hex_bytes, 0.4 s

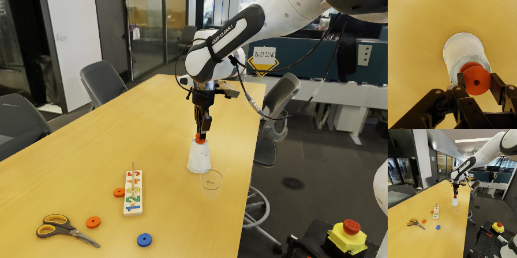R 38 413 842, -1 100 0, 24 0 -97, 36. Camera 555, 1 43 90, 100 -3 0

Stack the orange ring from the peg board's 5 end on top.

8047F97FE800800800FFF
